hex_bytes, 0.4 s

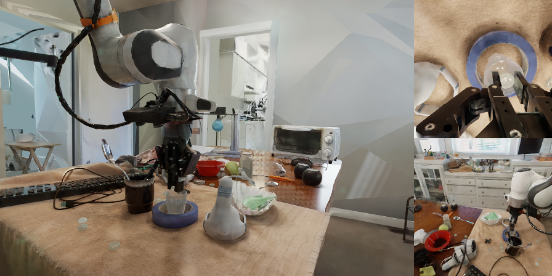R -68 161 522, 0 100 0, -73 0 69, 19. Camera 244, 0 9 100, 100 -3 0

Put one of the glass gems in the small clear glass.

8027FE800800800800FFD
